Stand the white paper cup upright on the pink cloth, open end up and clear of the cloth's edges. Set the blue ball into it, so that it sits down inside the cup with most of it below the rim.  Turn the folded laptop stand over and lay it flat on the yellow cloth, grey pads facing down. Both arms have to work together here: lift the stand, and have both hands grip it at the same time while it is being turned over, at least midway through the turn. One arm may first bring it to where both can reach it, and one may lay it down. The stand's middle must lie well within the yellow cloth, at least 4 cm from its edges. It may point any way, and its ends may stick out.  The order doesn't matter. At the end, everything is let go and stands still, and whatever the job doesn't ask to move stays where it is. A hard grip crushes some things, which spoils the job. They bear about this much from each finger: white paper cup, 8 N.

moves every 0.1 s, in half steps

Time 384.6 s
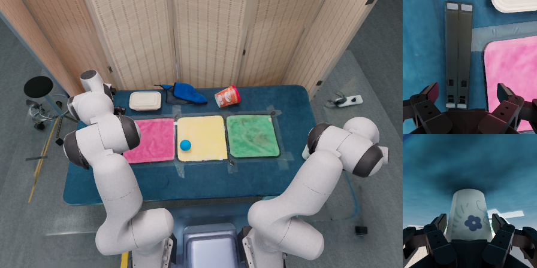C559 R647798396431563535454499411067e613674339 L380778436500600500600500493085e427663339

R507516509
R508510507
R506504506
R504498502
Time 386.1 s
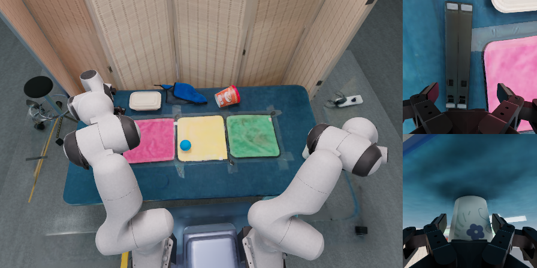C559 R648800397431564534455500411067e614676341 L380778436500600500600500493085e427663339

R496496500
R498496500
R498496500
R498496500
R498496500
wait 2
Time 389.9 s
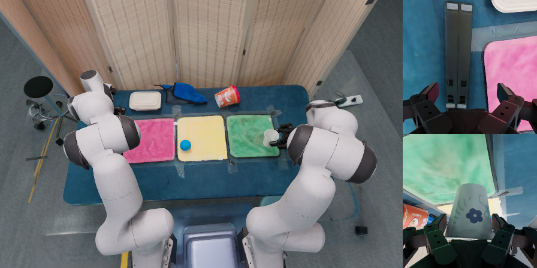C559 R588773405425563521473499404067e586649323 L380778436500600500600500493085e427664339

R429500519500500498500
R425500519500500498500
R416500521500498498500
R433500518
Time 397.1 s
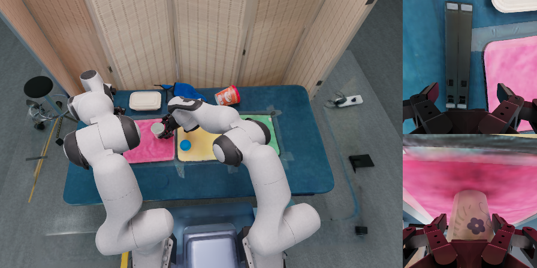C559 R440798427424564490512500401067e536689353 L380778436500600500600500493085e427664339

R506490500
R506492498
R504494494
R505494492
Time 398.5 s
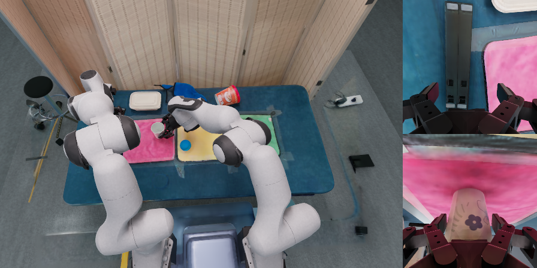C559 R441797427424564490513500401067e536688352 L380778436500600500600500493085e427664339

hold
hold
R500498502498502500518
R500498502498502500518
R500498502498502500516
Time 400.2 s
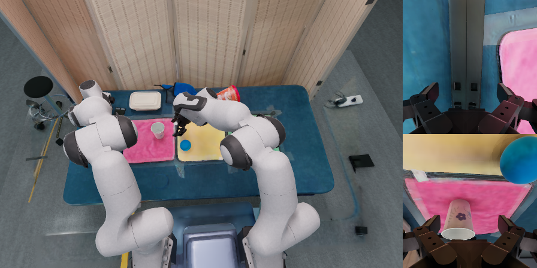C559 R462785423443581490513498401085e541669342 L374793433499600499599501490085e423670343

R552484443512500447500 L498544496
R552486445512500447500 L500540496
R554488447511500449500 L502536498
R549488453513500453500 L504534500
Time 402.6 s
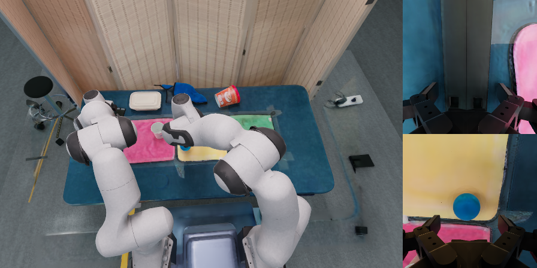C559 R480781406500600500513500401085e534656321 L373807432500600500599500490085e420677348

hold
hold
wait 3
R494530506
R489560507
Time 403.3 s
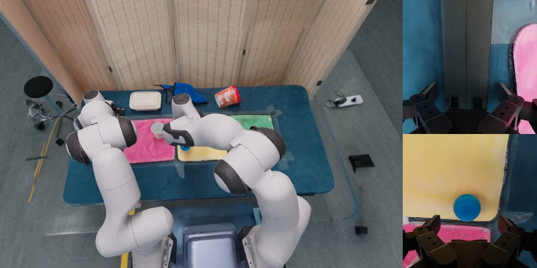C559 R480781406500600500513500401085e534656321 L373807432500600500599500490085e420677348

R489560507
R487584509
R485600511
R483590511
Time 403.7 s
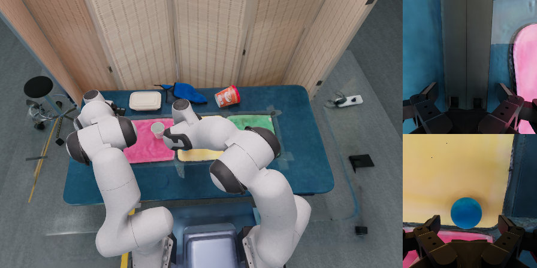C559 R481788406501600501514501401085e532659323 L373807432500600500599500490085e420677348

R485582511
R483568513496502504500
R483556515496502506500
R481548517496502506500
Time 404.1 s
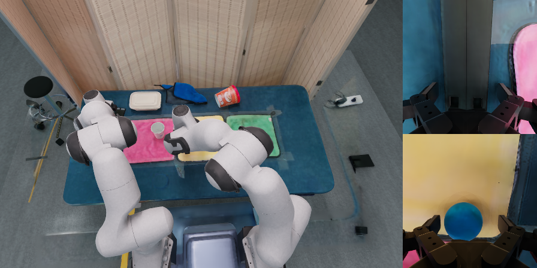C559 R481798405503600502514501401085e528663326 L373807432500600500599500490085e420677348

R481538517496502506460 L500500500500500500460
R481530517496500506460 L500500500500500500460
R481524517496500506460 L500500500500502500460
R481522515496500506460 L500500500500500500460
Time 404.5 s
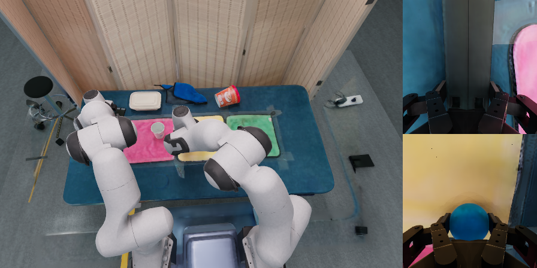C559 R481799406503600502514501401051e527664327 L373807432500600500599500490058e420677348

R481522515496500506460 L502502498498500500460
R483524513496500506460 L502500498498500500460
R487522513496500506460 L500500498498500500460
R491520509496498504460
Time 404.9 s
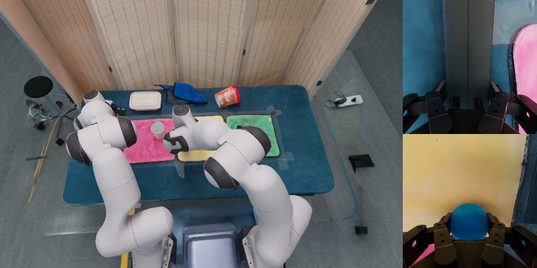C559 R479800407500600501513500401049e527665328 L373807432500600500599500490058e420677348

R496516506
R498516502
R498516500
R498516498
R500488498498502498490 L500472498
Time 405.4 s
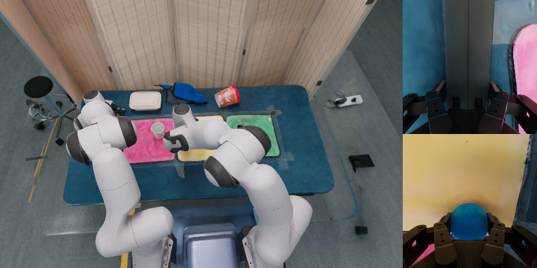C559 R479800408499600500513500401049e528665328 L373806432500600500599500490058e421676348

R500460498498506498490 L500442498
R500414498498512498490 L500404498
R500370496498518498490 L500370498
R488344501500524498490 L497348486
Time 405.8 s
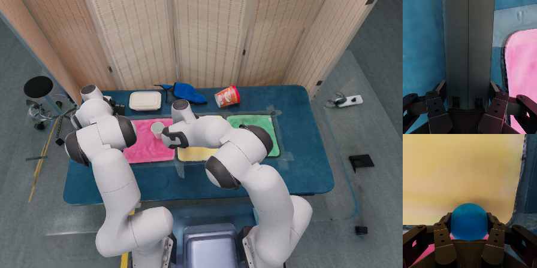C559 R477792410498600499508499400049e529664327 L374797434502600499599498489058e421673345

R476332504500528496490 L496342472
R470368506500534496490 L491362447500496504490
R469410508500538494490 L491386425500492504490
R477452509501536492490 L493416417498490506490
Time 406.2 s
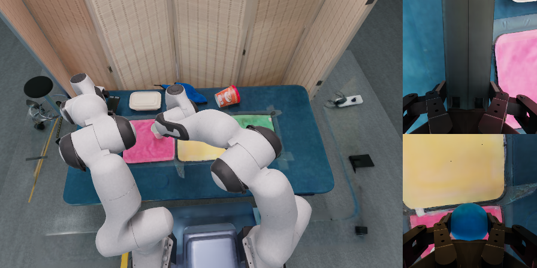C559 R470773412496600499492499400048e532659323 L372778431502600500600498491058e424663338

R473480514501538490490 L494430405498488506490
R464490522501540490490 L497436400498486504490
R462496526501538490490 L498440404498486504490
R445500536501542492490 L498436402498486504490
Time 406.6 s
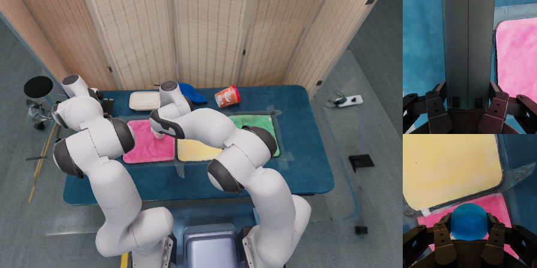C559 R465771414497600499476498403048e530661324 L370771422502600500600498495058e426657331

R433502542501548492490 L498432402500486506490
R446500534500538494490 L501446420500488506490
R437500538500540494490 L506462440500492504490
R433500538500542494490 L509476458500494504490
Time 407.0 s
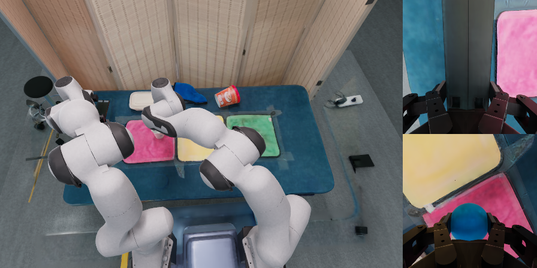C559 R456772420497600499455498411048e524669328 L369764413502600500600498499058e428651323

R444496532502536494490 L508488472498496504490
R444496532502536494490 L506492476498496504490
R450496529502534494490 L503490480500496506490
R454496525500532494490 L505488482
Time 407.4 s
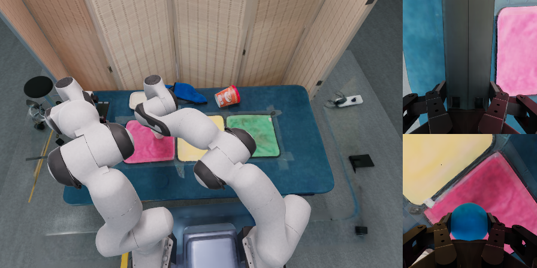C559 R448773424498600499441498420048e519677332 L370764411501600499600499501058e428650322

R460494523502528494490 L505488488
R469500518502522496490 L502490494
R477504515502516496490 L498496498
R483506509502514496490 L496502502
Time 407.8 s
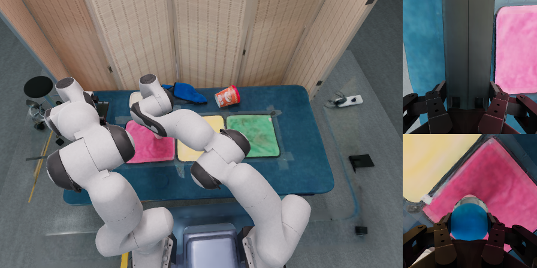C559 R443775427498600499434498425048e516684334 L371762409500600500600500501058e429648319

R489504507500512496490 L494504504
R489502507500510496490 L496506504
R491500507500510496490 L496504506
R491498507502510496490 L498504506
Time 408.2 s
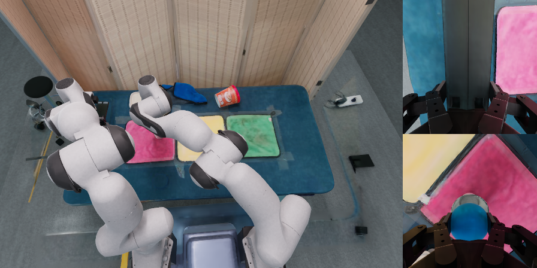C559 R442777427498600499432498427048e515687335 L370762409500600500600500501058e429648319

R494494506502508496490 L498504504
R496490502500506496490 L496504504
R498488500500506496490 L496504504
R500486500500506496490 L496504504
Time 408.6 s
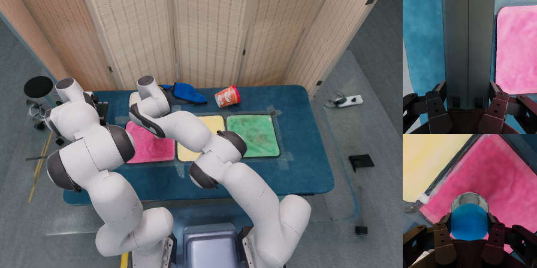C559 R441778428499600499431498427048e515689336 L370762409500600500600500501058e430648319

R500486500502506496490 L496504504
R502486500502506496490 L498502504
R500488500 L498500504
R500490498 L498498504
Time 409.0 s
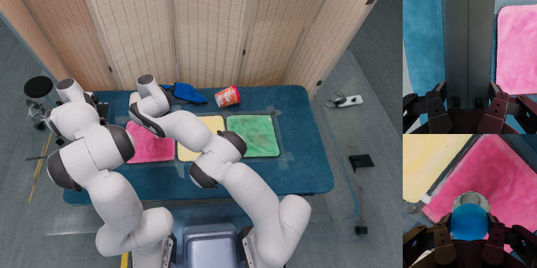C559 R441777428499600499429499429048e515689336 L370763409500600500600500501058e429648319

R498496496 L498498504
R498500496 L498498504
hold
hold
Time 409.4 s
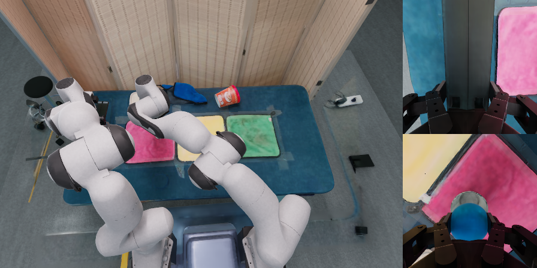C559 R441776428500600500429500429048e514689335 L370763410499600500600501501058e429649320

R504502500
R504500502
R504500500
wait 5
R504516494
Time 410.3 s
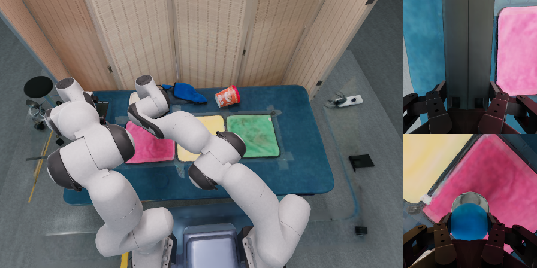C559 R441777428501600500429501430048e514689335 L370763410499600500600501501058e429649320

R505534490
R505540490
R501540490
R497534492
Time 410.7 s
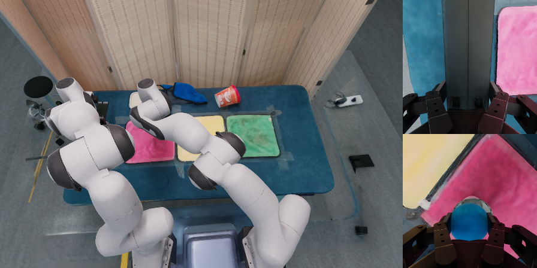C559 R443782427502600500429501430048e514689335 L370763410500600500600500501058e429649320

R492528495
R490518497500498504524
R490510499500498504524
R490504499500498504524
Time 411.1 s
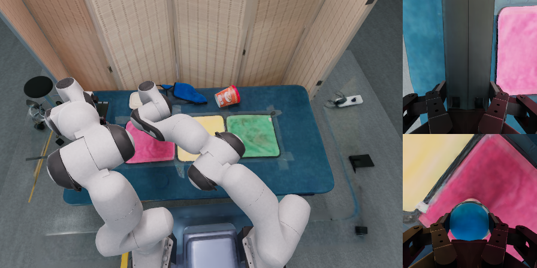C559 R443785426502600500429501430061e513689335 L370763410500600500600500501058e429649320

R490502499500498504517
R490476499497500514519 L518486495500500496490
R490450499493502522513 L535472492499500492490
R510420495486504535512 L563450488501500486490
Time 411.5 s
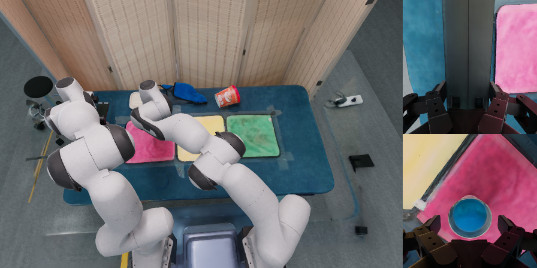C559 R442783427497600499427497431085e515688335 L371762409501600498600499501058e430648319

R533394488481504545500 L587430486503500482490
R561396480479504547500 L601424485505498480490
R582408469481504545500 L605426483505498480490
R583430461483502539500 L598440478505498482490
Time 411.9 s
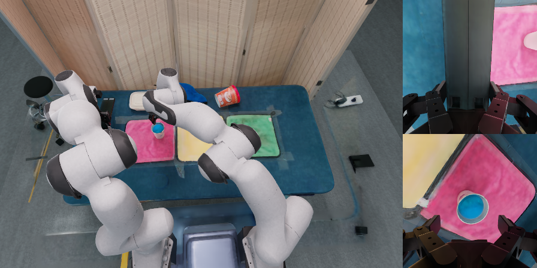C559 R449770429475596491427475436085e525676336 L382751409509600498600491500058e433645313

R583446453486502535500 L596452476503496482490
R581454451486502535500 L596458476503494482490
R581458453486502535500 L596462478503494482490
R585456458488502535500 L600462481503496480490
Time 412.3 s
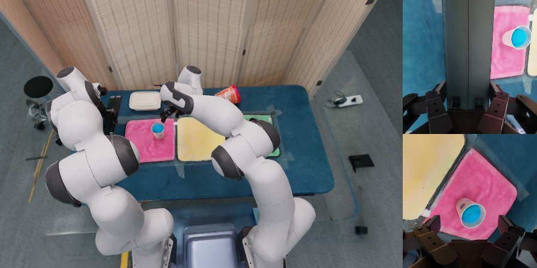C559 R460765426461591485430460440085e534665334 L392746407516599498599484500058e435643308

R589452462488504535500 L602462479503496480490
R587450464488504535500 L600464479503496480490
R587448460488502537500 L602466479503494480490
R585446460488502537500 L602468479503494480490
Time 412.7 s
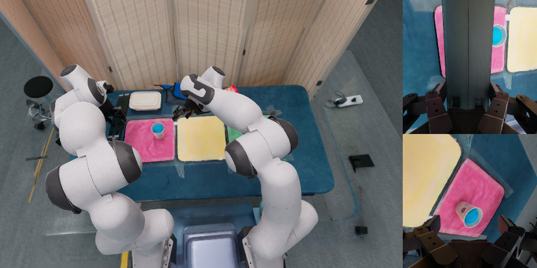C559 R475759423444581481437443447085e545658332 L406740405526596498597474500058e438641303

R583446461488502537500 L602470479503494480490
R583446461488502537500 L602474479503494480490
R583444463488502537500 L603476481503494480490
R580446465490504537500 L601478481503494480490
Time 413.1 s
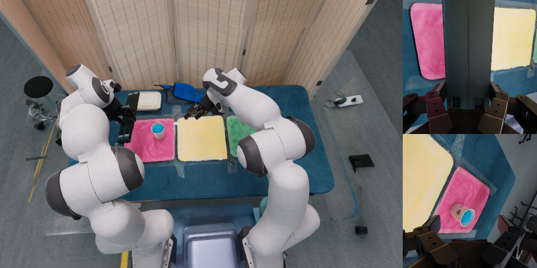C559 R488753420431568477446429454085e554654331 L419736404535594499594465500058e440640299

R580446467490504537500 L603478481503496480490
R582446467490504537500 L604480479501496480490
R582446467490504537500 L602480479501494482490
R584446469492506538500 L602480479501494482490
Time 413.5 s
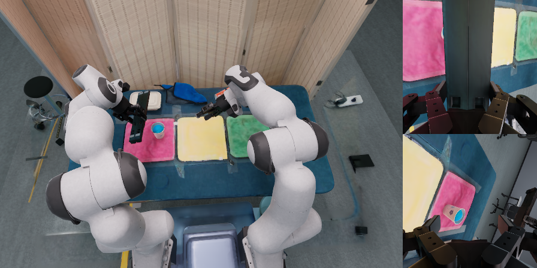C559 R501747417419553475458418462085e561652330 L432733403543590499590457500058e441639296

R584446471492506538500 L602480479501494480490
R582446473492506536500 L600480479501494480490
R576446473490506537500 L602480479501494480490
R570446475489508539500 L604480477501494480490
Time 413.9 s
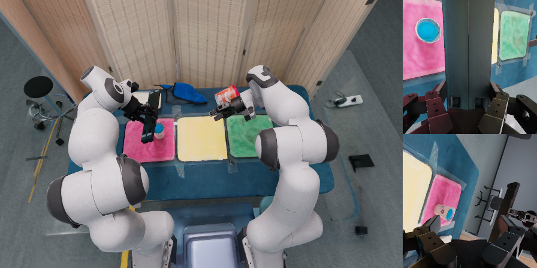C559 R513741414411537475471409470085e567651330 L446730402552586499586448500058e443639293

R560450478492508538500 L598480478501494482490
R543460481492508538500 L598480476501494482490
R529466484492508538500 L600480477501494480490
R519474487492506536500 L594480478501494482490
